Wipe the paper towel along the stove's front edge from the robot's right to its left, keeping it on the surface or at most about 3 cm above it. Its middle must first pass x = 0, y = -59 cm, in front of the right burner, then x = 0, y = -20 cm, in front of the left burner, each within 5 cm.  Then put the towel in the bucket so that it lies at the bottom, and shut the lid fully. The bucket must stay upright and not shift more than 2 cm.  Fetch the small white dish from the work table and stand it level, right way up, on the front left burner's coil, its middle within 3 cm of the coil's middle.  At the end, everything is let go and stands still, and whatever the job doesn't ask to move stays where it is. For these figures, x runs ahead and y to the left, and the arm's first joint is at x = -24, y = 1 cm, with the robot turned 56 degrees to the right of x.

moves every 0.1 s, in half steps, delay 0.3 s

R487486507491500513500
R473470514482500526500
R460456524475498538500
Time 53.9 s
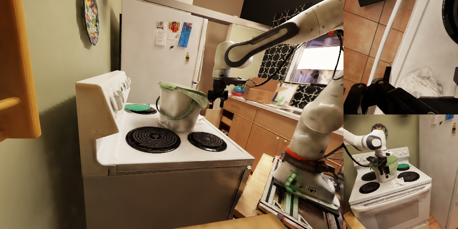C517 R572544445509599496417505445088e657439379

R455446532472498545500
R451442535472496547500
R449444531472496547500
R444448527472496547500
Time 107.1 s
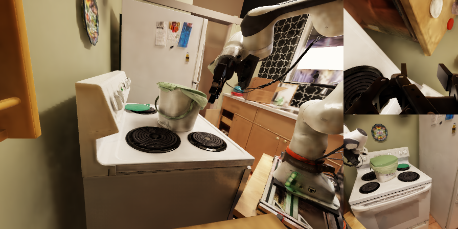C517 R537517369464570438472429436047e670441369

R463524423496488500495
R459524419496488500495
R454526412496486500500
R459520423496488500500
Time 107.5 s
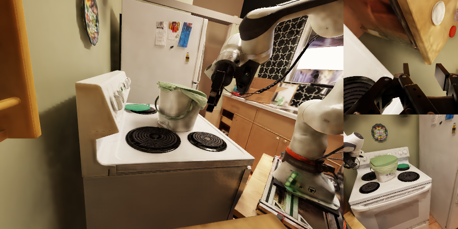C517 R535524358468572438474430433041e666440370

R457522422494488501495
R456524418494488499495
R454528410496488498500
R459522421494490499500
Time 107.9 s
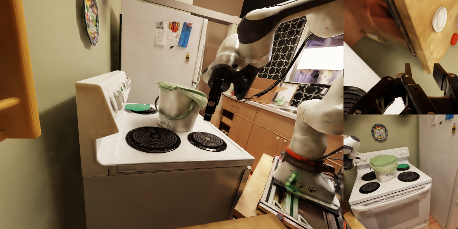C517 R531529348473573438477432430036e660440372

R458524417494490499495
R456528416496490498495
R455532408496488496500
R461526421496490496500
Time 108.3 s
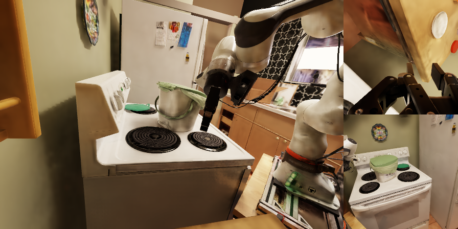C517 R528534338476574437481433429031e652439374

R461530421496488496495
R459532419498488496495
R456536412498486496500
R461530421498490496500
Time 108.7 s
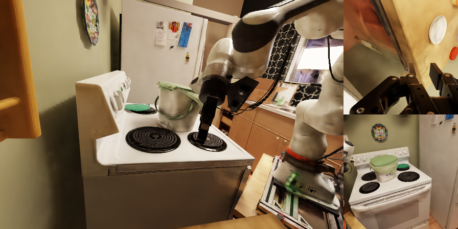C517 R524538328480574436483433428026e645440377

R461534419496490496495
R462538417497490494495
R462542409497488494500
R465536421497490494500
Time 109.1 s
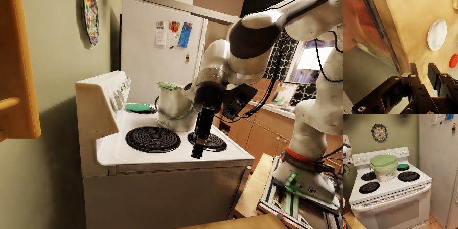C517 R521543318484575436487434426021e635441379

R467540419496492496500
R468544417496494496500
R470548412496496496500
R475542422496496496500
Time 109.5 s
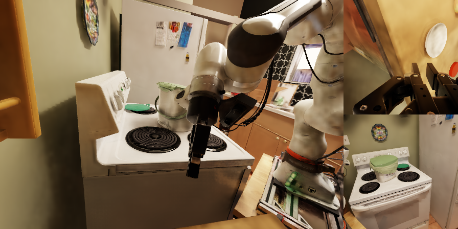C517 R518548308488576436490435425017e625444381

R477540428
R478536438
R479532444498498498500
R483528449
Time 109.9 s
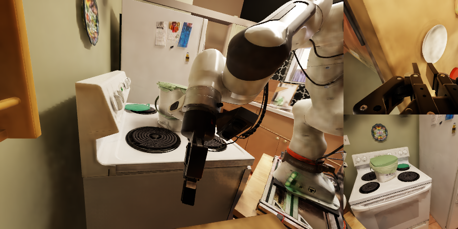C517 R515554297490576436491435425017e615449381

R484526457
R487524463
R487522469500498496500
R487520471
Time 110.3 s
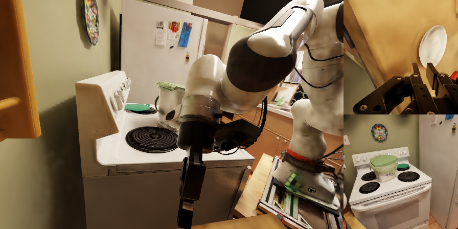C517 R514558290490576435492435425017e610452380

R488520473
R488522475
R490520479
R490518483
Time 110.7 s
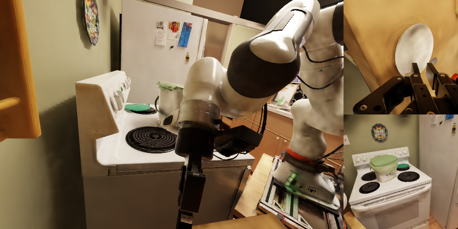C517 R513559287491575435492434425017e607454379

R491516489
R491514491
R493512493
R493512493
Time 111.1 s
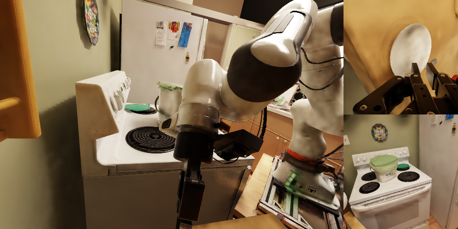C517 R513560286492575435492434425017e606455379

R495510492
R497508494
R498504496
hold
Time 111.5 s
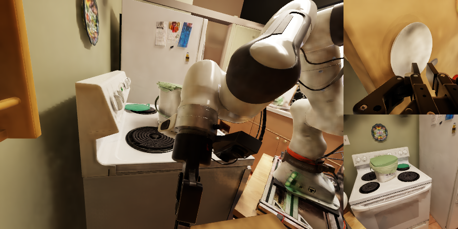C517 R512561285492576435492435425017e605456378

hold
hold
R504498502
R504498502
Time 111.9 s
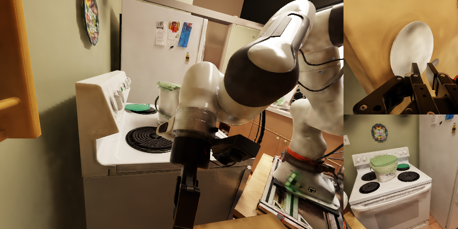C517 R512562284492576435491435425017e604457378

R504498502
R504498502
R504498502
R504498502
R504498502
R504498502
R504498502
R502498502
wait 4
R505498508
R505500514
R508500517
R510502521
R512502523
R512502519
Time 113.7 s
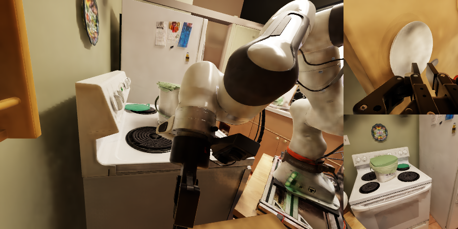C517 R512562285492576435491435425017e605456378

R514502519
R516500519
R516500517
R514500517
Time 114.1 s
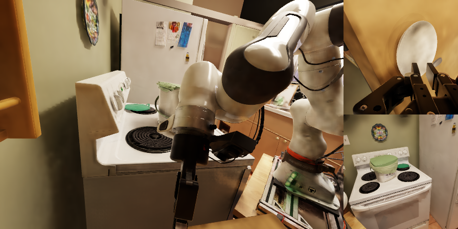C517 R512562288493576436490435424017e605456379

R514500517
R513500515
R514498517
R514498517
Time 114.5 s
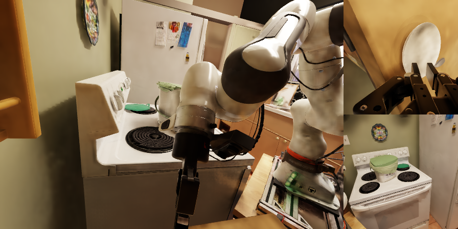C517 R513563290493576436490436424017e606455379

R513498515
R514498517
R514498517
R513498515
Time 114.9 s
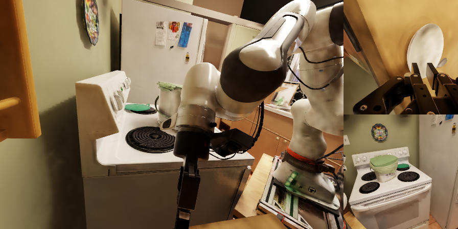C517 R514563292493576436490436424017e607454380

R513502515
R515504515
R513504511
R510508503
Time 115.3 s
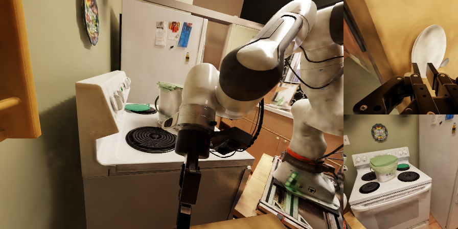C517 R515563295493576436490436424017e608453381

R508510495
R505510491
R503512488
R499514484
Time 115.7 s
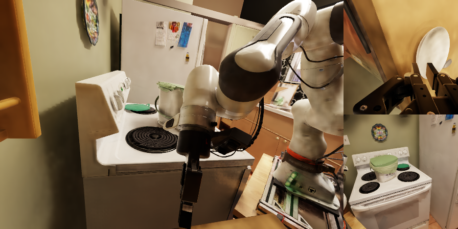C517 R516564296493577436490436424017e609453381

R497516484
R494520480496500504500
R492524479496500504500
R490524477497500506500
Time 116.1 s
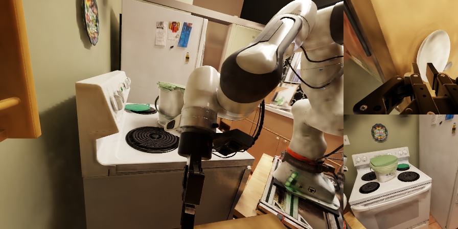C517 R517565296494577436490436424017e609453381

R488524475497500506500
R486524473497500506500
R484522475497500506500
R482522474497502506500
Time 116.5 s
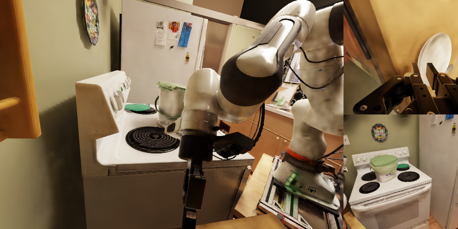C517 R518567295495577436490436424017e608454381

R481522472497502506500
R482518476497502506500
R482520476497500506500
R480522476497500506500
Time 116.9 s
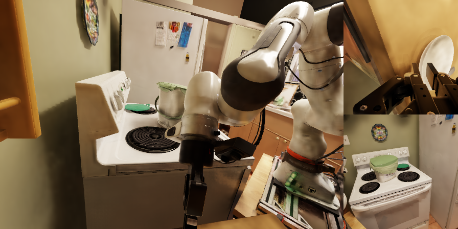C517 R518568293495577436490436424017e607454381

R480526478497502506500
R480530480497502506500
R480530480497500506500
R482530480497500506500
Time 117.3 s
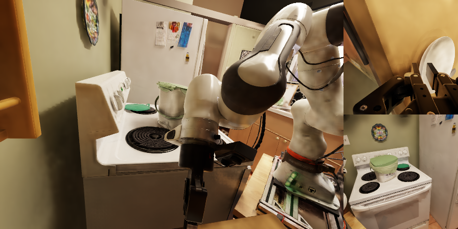C517 R518570292495576436490436424017e606455381

R500500500500500500500
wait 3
R500500500500500500483
R500500500500500500483
R500500500500500500486
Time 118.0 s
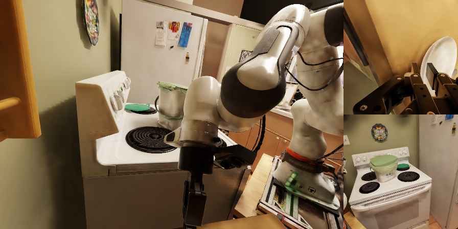C517 R518571291495576436490435424017e605456380

R500502500500500500495
R500502500500500500495
R500502500500500500495
hold
